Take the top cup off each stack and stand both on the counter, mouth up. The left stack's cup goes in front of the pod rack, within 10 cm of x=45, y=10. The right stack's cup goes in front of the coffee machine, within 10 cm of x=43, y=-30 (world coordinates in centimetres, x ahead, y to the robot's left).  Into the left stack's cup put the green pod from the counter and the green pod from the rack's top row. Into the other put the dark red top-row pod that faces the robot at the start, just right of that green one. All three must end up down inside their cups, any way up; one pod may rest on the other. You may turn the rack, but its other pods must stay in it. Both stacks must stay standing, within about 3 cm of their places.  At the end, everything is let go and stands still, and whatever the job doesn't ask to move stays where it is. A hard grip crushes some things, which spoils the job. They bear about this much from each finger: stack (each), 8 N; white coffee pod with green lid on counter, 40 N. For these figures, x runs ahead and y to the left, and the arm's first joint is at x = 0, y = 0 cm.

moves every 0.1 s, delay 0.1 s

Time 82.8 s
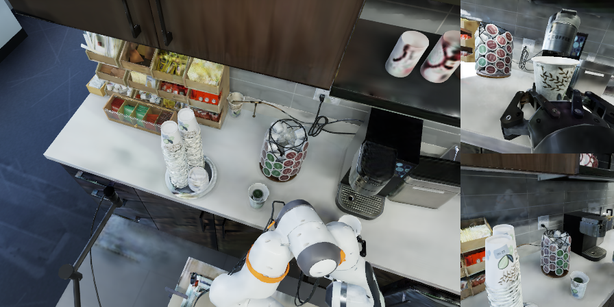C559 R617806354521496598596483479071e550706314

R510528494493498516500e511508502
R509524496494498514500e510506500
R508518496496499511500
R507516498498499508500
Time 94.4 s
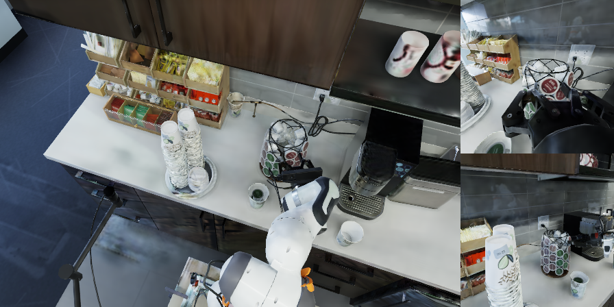C559 R560770418487518598599501513064e519688277

R499499498
R498499498
R498500498
R498500498
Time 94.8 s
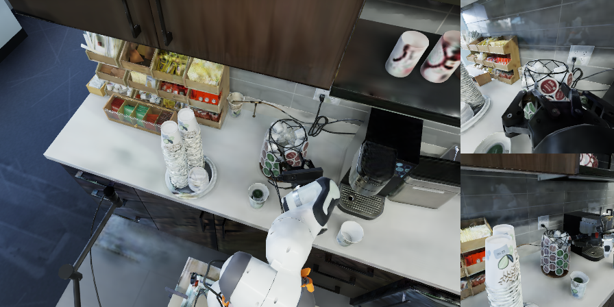C559 R560769418487517598599501513064e518688277

R499500498
R499500498
R499500498500500500475
R499500498500500500475
R499500498500500500479
R499500498500500500489
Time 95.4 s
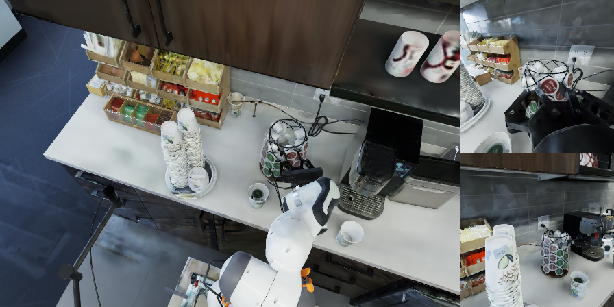C559 R560769418487517598599501513047e518688276

R499500499500500500493
R499500499500500500493
R499500499500500500493
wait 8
R502498485
R504496471
R506494457
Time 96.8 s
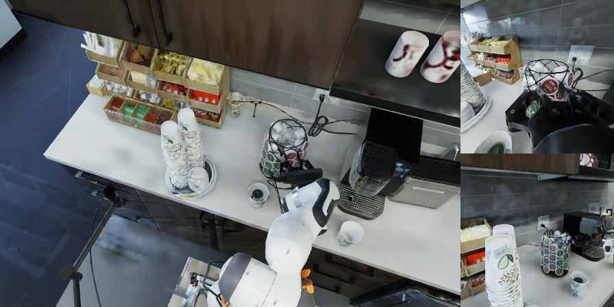C559 R559769416487517598599500513046e518688274

R506495459
R507497463494501502490
R508499468489501504490
R516504469483502505490
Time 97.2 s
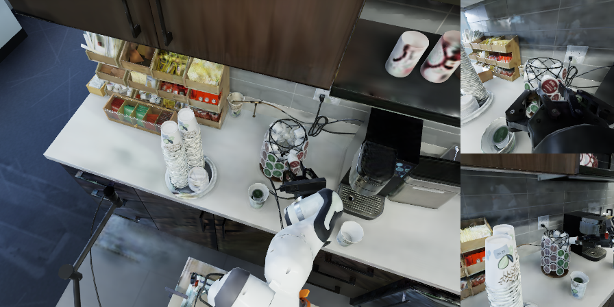C559 R562769405488521597599500512046e515689265

R525508468480504506490
R526508473482504505490
R530512474482505505490
R533516475481506505490
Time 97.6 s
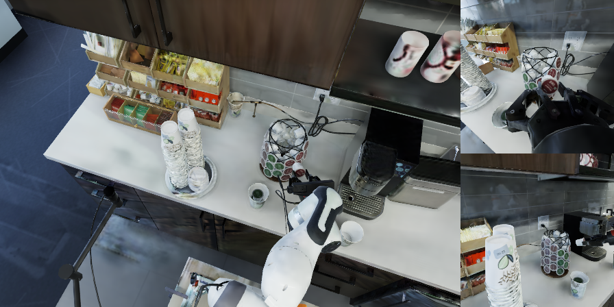C559 R568772397489537592599505510046e513690260

R534518476482506505490
R537517476482507505490
R540517475481508505490
R542517476481508504490
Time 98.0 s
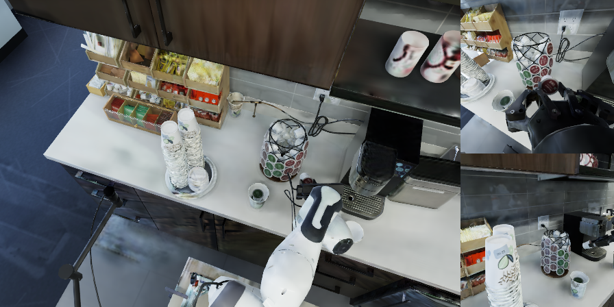C559 R576778388491553584599511504046e511690260

R544515475481508503490
R545514475481509503490
R545513475481509503490
R544511474481508503490
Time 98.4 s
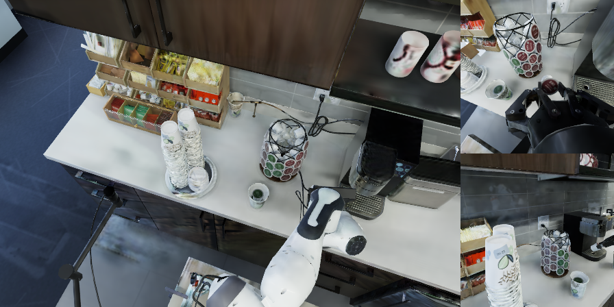C559 R587782379496567574599512495046e510689262

R543509473480508502490
R543508473480508502490
R543506472480508502490
R543505471480508502490
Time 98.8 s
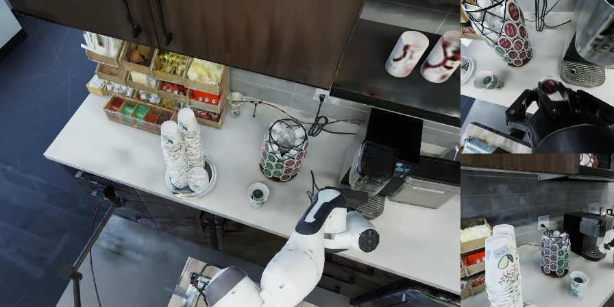C559 R597785369500580560598510486046e509689266

R541504473481508502490
R541504472479508502490
R541504471477508502490
R535503478480507502490
